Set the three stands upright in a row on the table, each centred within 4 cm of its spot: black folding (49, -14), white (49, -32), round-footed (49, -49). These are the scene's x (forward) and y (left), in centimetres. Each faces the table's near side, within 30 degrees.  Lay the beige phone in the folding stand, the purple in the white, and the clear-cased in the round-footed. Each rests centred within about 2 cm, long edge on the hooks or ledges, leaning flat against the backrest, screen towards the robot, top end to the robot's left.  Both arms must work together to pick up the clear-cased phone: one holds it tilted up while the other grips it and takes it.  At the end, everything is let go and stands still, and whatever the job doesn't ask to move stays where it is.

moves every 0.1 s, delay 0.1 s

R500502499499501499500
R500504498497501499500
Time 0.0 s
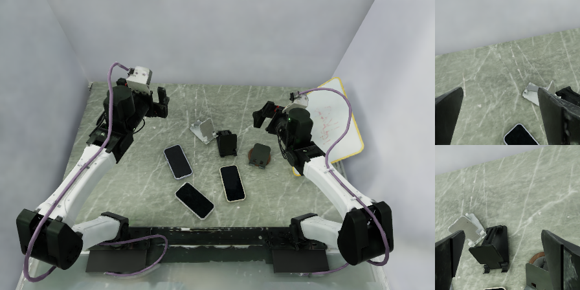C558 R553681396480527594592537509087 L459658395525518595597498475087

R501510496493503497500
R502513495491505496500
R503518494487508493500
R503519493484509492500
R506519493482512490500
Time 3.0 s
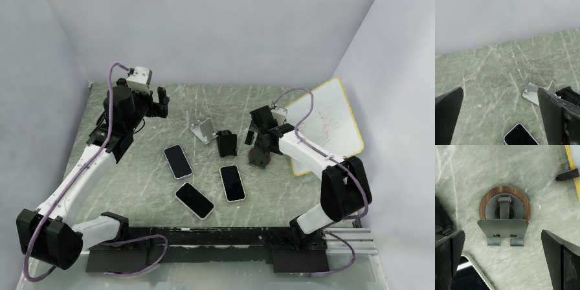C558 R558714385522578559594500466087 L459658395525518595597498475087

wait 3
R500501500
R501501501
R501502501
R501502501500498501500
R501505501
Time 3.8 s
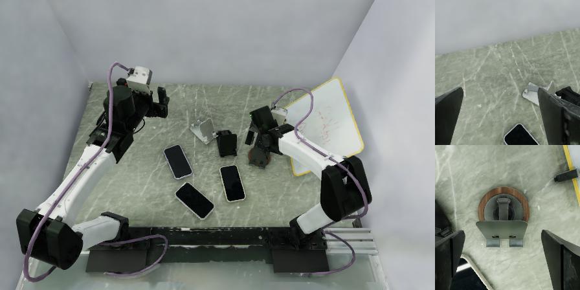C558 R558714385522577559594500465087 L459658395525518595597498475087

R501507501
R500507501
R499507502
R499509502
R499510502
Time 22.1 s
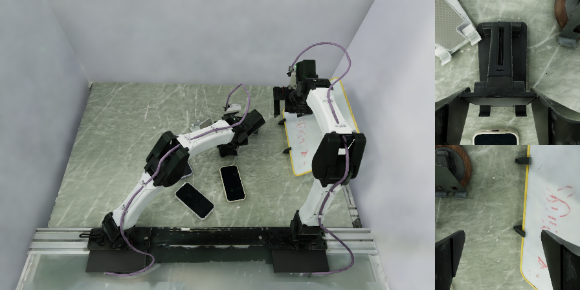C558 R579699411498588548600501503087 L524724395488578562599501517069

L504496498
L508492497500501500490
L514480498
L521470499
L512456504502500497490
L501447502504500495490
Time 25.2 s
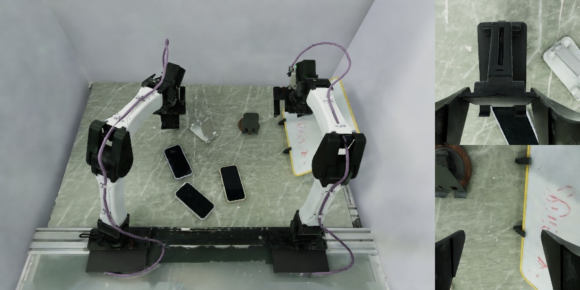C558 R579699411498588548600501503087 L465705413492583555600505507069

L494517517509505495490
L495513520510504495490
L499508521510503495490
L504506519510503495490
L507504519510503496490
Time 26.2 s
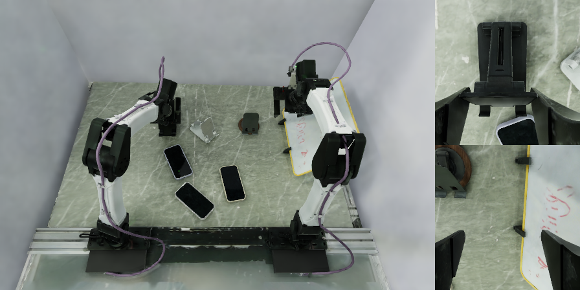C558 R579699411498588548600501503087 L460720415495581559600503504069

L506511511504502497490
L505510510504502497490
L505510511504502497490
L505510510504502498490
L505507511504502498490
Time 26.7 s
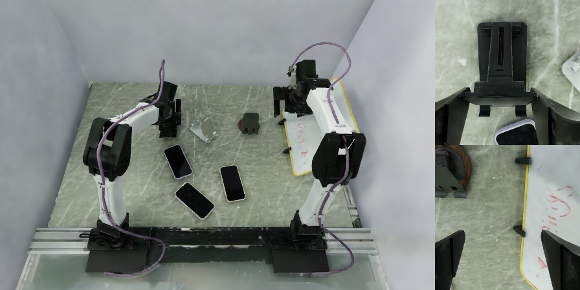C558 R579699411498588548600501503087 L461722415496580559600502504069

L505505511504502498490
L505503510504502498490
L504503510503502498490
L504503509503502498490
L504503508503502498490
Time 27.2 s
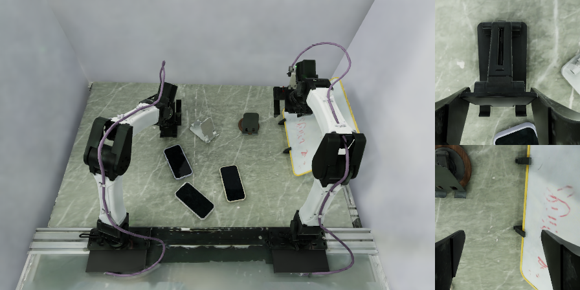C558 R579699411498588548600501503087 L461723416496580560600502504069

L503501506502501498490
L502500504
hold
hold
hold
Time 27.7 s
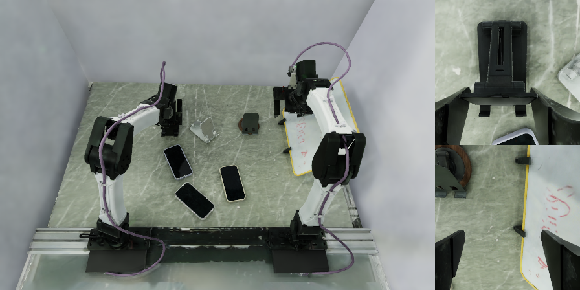C558 R579699411498588548600501503087 L462724418498579562600500503069

hold
L500499500500500500518
L500500500500500500518
L500499500500500500517
hold
hold
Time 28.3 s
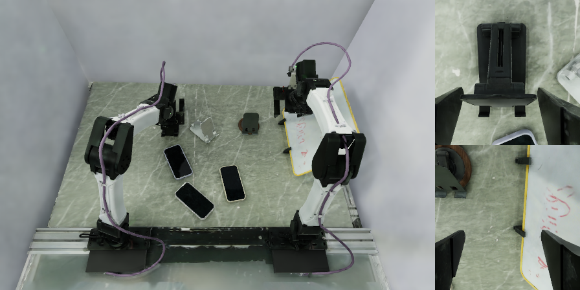C558 R579699411498588548600501503087 L462724418499578562600500502086

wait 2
L499496499
L499491499
L499479499
L500468499
L505453496
L510444490498500500500
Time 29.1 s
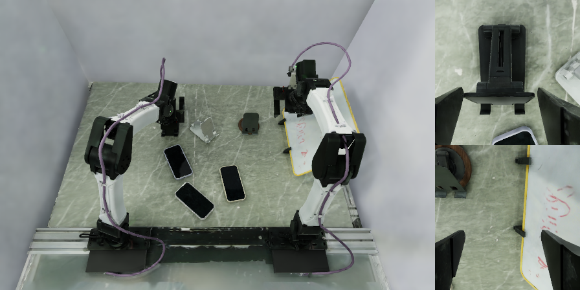C558 R579699411498588548600501503087 L462721419498579562600500502086

L524440477495499499500
L536439465493497499500
L543458455491496499500
L542477450489495500500
L534493450487494500500
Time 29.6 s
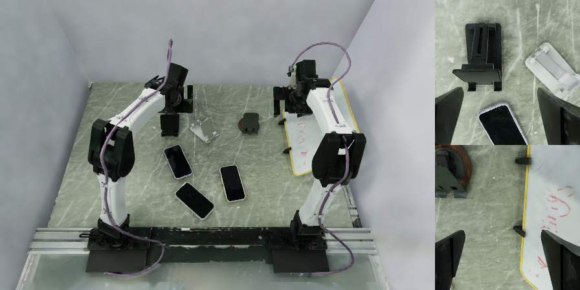C558 R579699411498588548600501503087 L474704414501582558600498502086

L517497464490493501500
L518501470492493501500
L521508471492493502500
L528514467491493502500
L525513472493495502500
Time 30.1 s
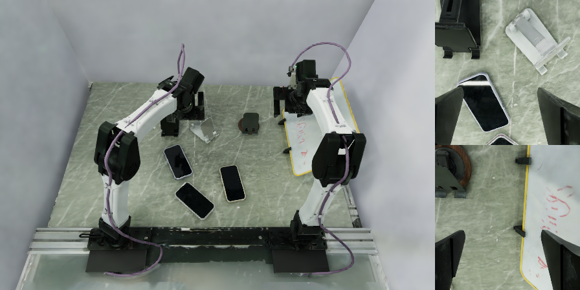C558 R579699411498588548600501503087 L483703403499587549600497507086

L525513471492495502500
L523512472492494502500
L527513470492493502500
L520511475493494502500
L524512471493496502500
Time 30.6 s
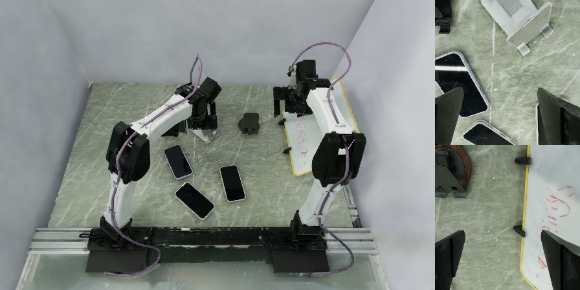C558 R579699411498588548600501503087 L495709394499591540599497510086

L525512470492495502500
L530513468491495501500
L522511473493495502500
L524513468492496502500
L525512467491495501500
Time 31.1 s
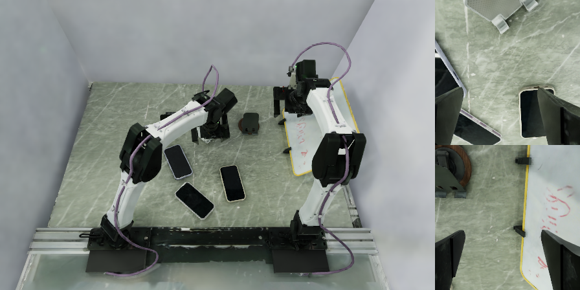C558 R579699411498588548600501503087 L505714386497594534599498513086

L531513465490495501500
L523511470491496501500
L523513467490496502500
L522513465490496502500
L524511467491496502500
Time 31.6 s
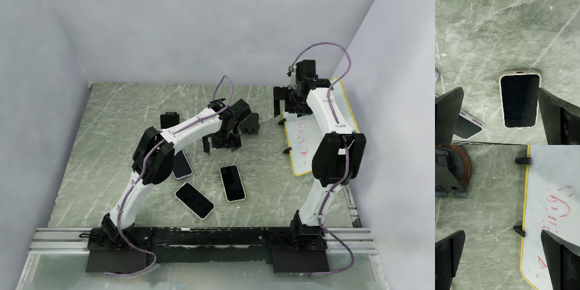C558 R579699411498588548600501503087 L516718378498596526599498516086

L522512467491496502500
L520511466491497502500
L516510470491497502500
L510507476493497503500
L504509481494497503500
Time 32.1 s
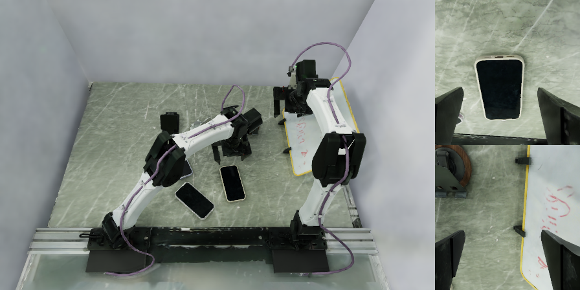C558 R579699411498588548600501503087 L526723371499598519598497519086

L499510484496498504500
L497511485496499504500
L497513486497499504500
L497515486497500504500
L497517485497500504500
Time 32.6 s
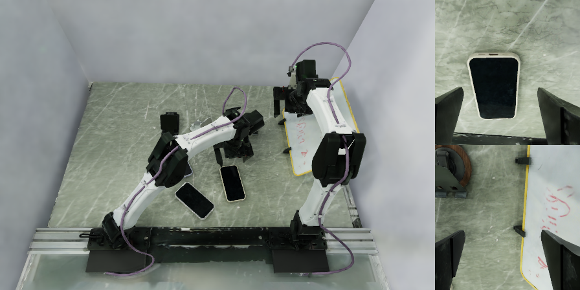C558 R579699411498588548600501503087 L527724370499598517598497521086

L497517486497500504500
L497515487497500504500
L498511487497500503500
L497510487497500504500
L496509487497500504500
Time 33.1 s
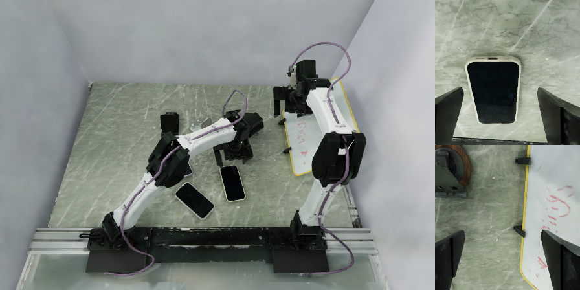C558 R579699411498588548600501503087 L527727370499599517598497522086

L496509487497500504500
L496509487497500504500
L495509486497500504500
L496507487497500504500
L497504491498500503500
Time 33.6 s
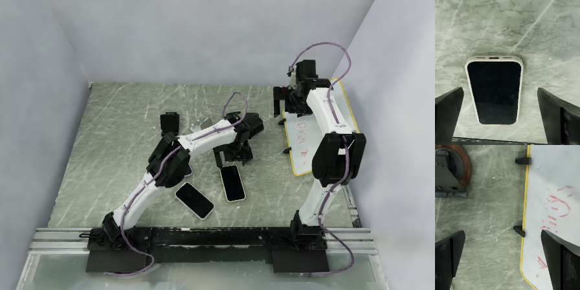C558 R579699411498588548600501503087 L527729368498599516598499522086

L498500496
L497499499
L497499500
L497499501
L499499502
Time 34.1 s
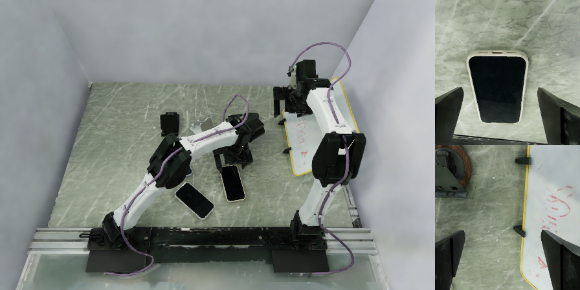C558 R579699411498588548600501503087 L527730366496599514598501521086

L500499502
hold
L501499502
L501498502
L501498502
L501498501
L501498501
L501498501
L501498501
L501498501
hold
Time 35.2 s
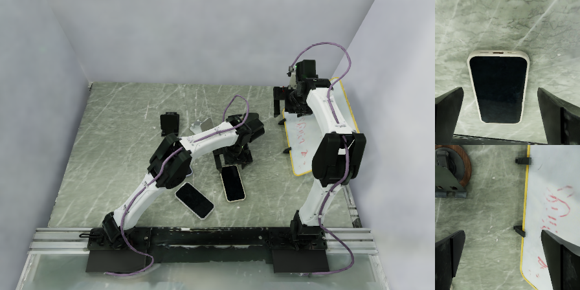C558 R579699411498588548600501503087 L527730366495599514598501521086

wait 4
L498502502
L497505503
L496506503
L496509503
L494512503
L494511503
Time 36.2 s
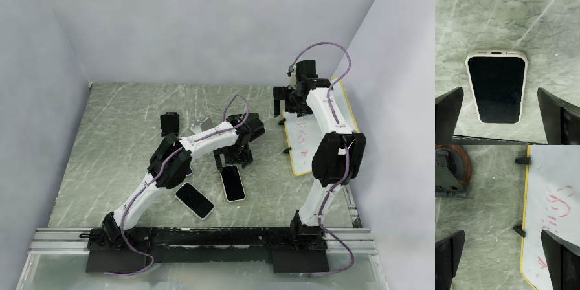C558 R579699411498588548600501503087 L527730366496599515598501521086

L494508503
L496504504
L495504504
L495504504
L494504503
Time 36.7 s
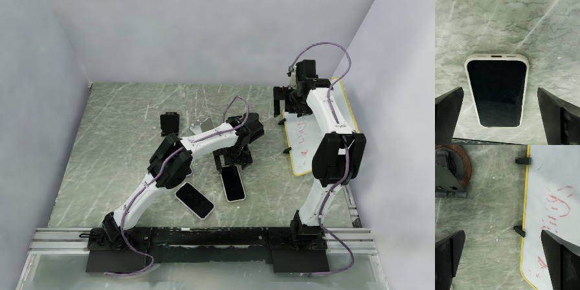C558 R579699411498588548600501503087 L527732366496599514598501521086

L495502503
L497500503
L500496502
L502495501
L501495500
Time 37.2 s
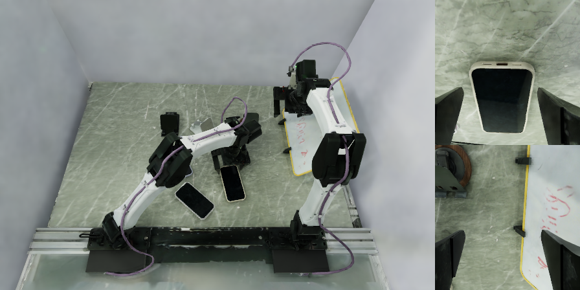C558 R579699411498588548600501503087 L525734367495599514598502521086

L501496499
L501496500
L501496500
L501496500
L501496500
L501496500
L501496500
L501497500
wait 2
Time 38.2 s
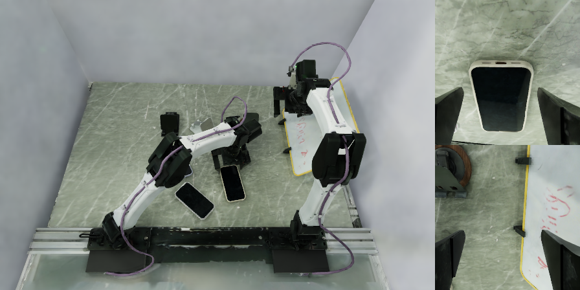C558 R579699411498588548600501503087 L525733367496599514598501521086

hold
L500501499
L500503499
L500506499
L500508499
L500511499
L500514499
L500513500
L501513500
L501514500
L500514500
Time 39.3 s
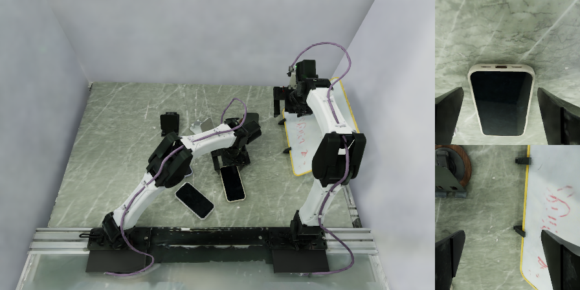C558 R579699411498588548600501503087 L525735367496599514598501521086

L500513499
L500510500
L500510500
L500509499
L499509499
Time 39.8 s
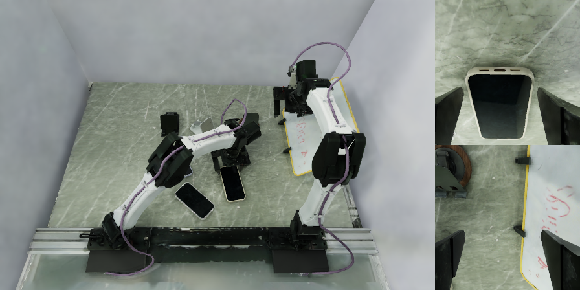C558 R579699411498588548600501503087 L525736367496599515598500521086

L499509499
L499508499
L500506499
L499505499
L499505499
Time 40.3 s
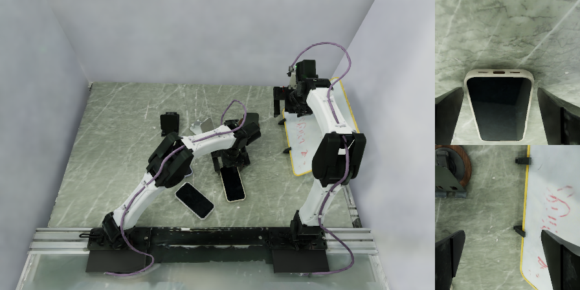C558 R579699411498588548600501503087 L526737367497599515598500521086

L499505498
L499504499
L499504499
L499504499
L499504499
L499504499
L499502499
hold
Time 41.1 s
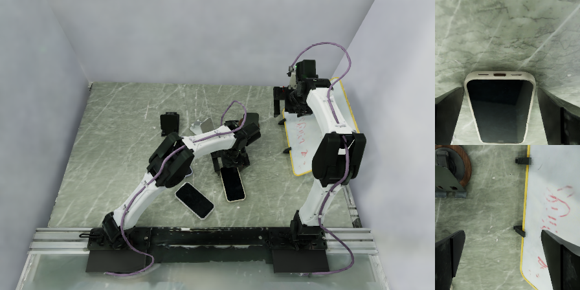C558 R579699411498588548600501503087 L525738367496599515598501521086

hold
hold
L500500500500500500460
L500500500500500500460
L500500500500500500460
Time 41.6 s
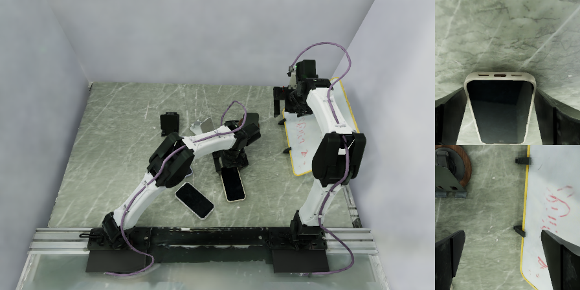C558 R579699411498588548600501503087 L525738367496599515598501521076

L500500500500500500460
L500500500500500500460
L500495500
L500490500
L499477500
L498465501501501501490
L493451506504506504490
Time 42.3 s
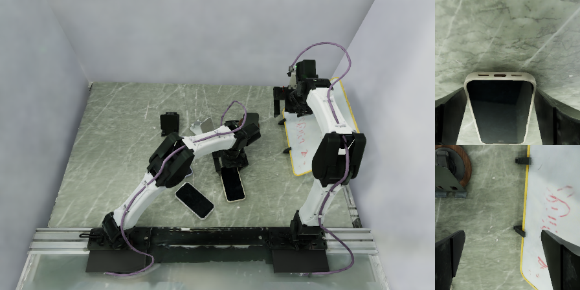C558 R579699411498588548600501503087 L525738367495599514598502521076

L490441510506511505490
L482448512508517509490
L474457511509521512490
L470468510510523514490
L470469513511525514490
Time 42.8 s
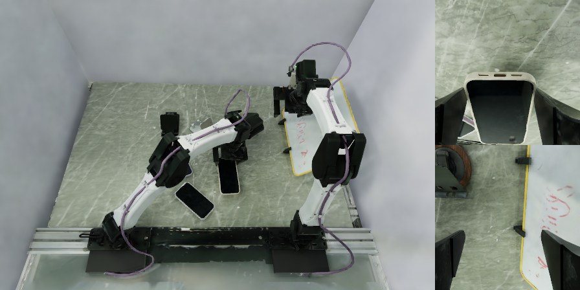C558 R579699411498588548600501503087 L521727371488597522599511508076

L471467515512525513490
L474464519514526511490
L477463522515526509490
L477463523516526509490
L479464525517526509490
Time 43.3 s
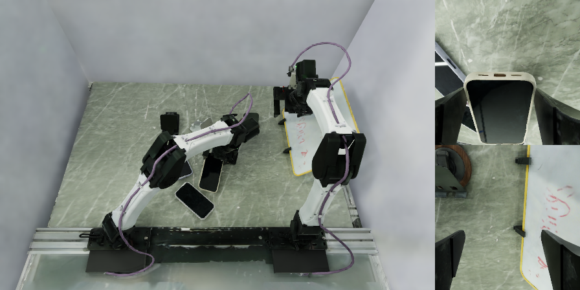C558 R579699411498588548600501503087 L509725373477591534594530482076

L480465526517526510490
L480466528517525510490
L480466530518525510490
L480465530518525510490
L479464532519525509490
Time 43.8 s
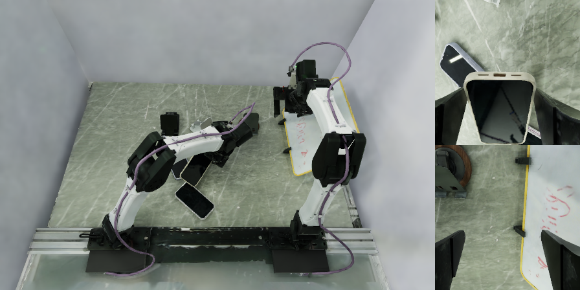C558 R579699411498588548600501503087 L500723377477583550578546458076

L480462534519524509490
L480462535520524509490
L482461536520524509490
L482462535521524510490
L483461535521524510490
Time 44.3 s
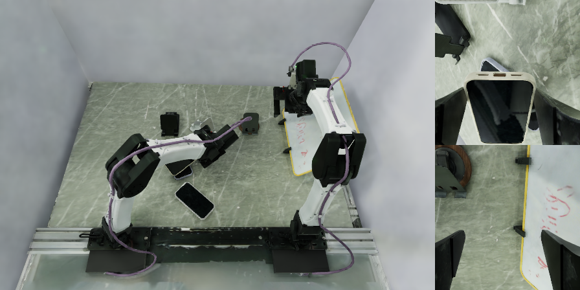C558 R579699411498588548600501503087 L489721382484575565555561443076

L484460535522524509490
L485459535522523509490
L486458535522524508490
L489457534521523507490
L494458532520522505490
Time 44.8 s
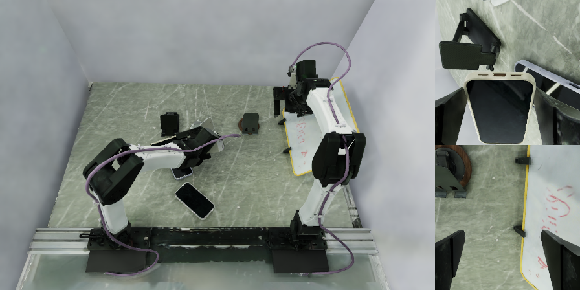C558 R579699411498588548600501503087 L478719388492564576527575440076

L501459528518518502490
L504461525517516500490
L505462523516514499490
L503463521515513498490
L504464519514510497490
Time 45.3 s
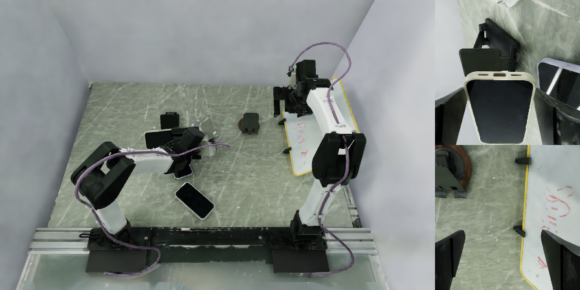C558 R579699411498588548600501503087 L474718393502558581508581442076

L504463518514509497490
L504464518514509497490
L503465517513508496490
L503465516513507496490
L504464516513507495490
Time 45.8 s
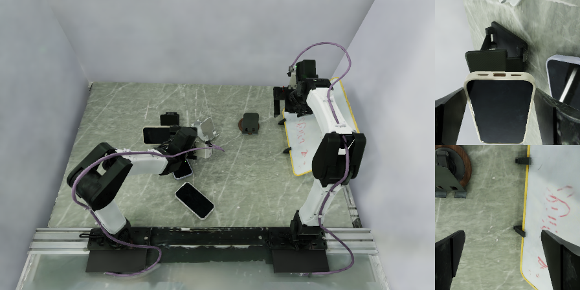C558 R579699411498588548600501503087 L472717395506556583499583444076

L506464515513506494490
L506464514512504494490
L507465513512503493490
L507465513512502493490
L507465513512502493490
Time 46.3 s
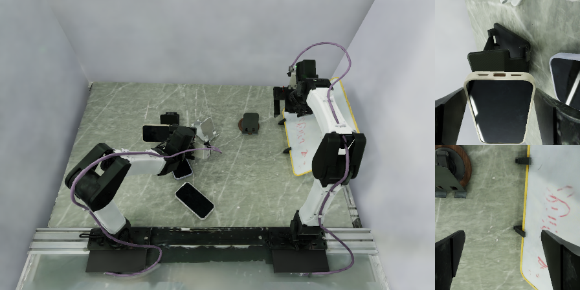C558 R579699411498588548600501503087 L472717395509555583496583445076

L506465512512502493490
L506468512511501493490
L504476509508501494490
L504488506505500497490
L503496504
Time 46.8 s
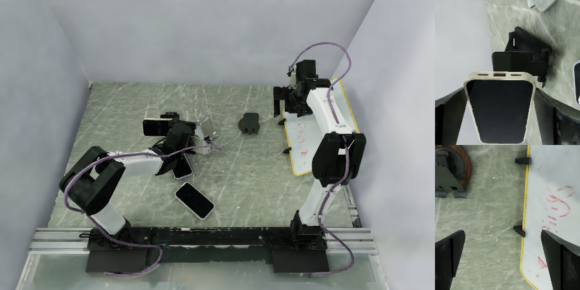C558 R579699411498588548600501503087 L473709398513547587500588453076

L502499502
hold
hold
hold
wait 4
L501503503
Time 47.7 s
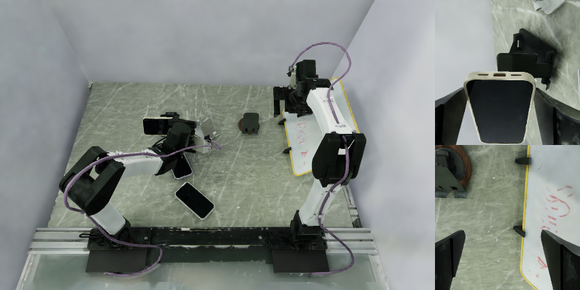C558 R579699411498588548600501503087 L473708398514545588500589454076

L502503506
L504506512
L505507518
L505508522502500498490
L504508525502500498490
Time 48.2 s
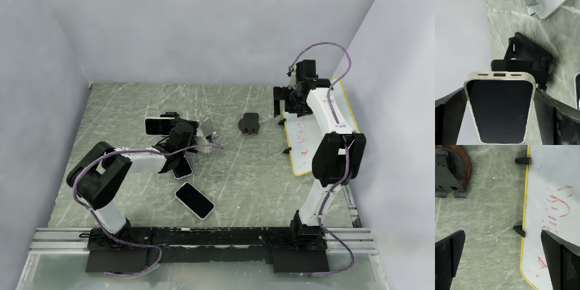C558 R579699411498588548600501503087 L475712401513547587499588453076

L505506524503500498490
L507504524503501498490
L507502521503501497490
L506502519503502497490
L503502515503501498490
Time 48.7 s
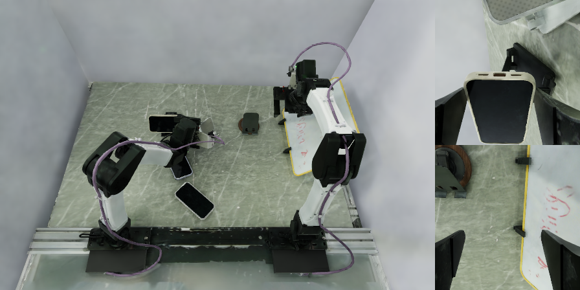C558 R579699411498588548600501503087 L476717409512547588500588453076

L502503513502501498490
L501504510
L501505508
L500505506
L501506505
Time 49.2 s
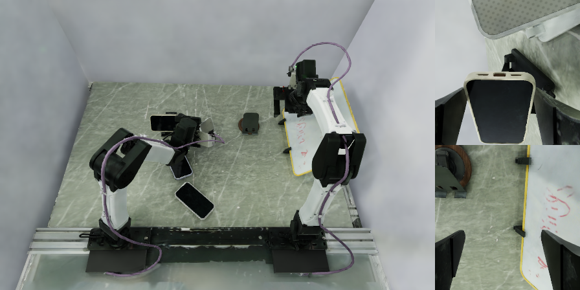C558 R579699411498588548600501503087 L477720412512546588501589454076

L501507504
L500508503
L501508501
L502508499501502499490
L501509497
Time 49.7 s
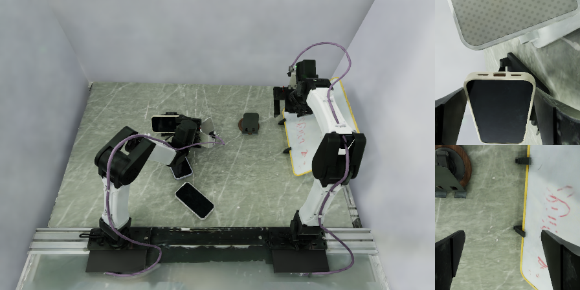C558 R579699411498588548600501503087 L477723413512545589501589455076

L501512496
L500515494498502500490
L500517492496502501490
L499519490494502501490
L499520489492502501490
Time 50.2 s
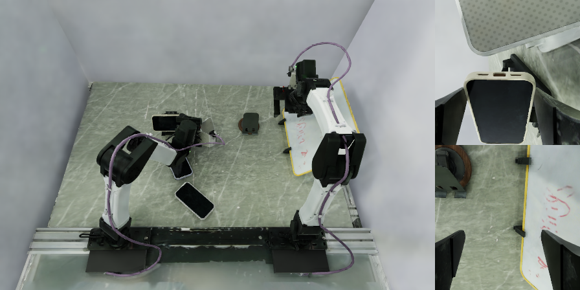C558 R579699411498588548600501503087 L478722414513542590503591458076

L498519490492502501490
L496518490491502501490
L496517491490502501490
L496516491490502501490
L496512492491501500490
L497506494494500499490
L499502495496500498514
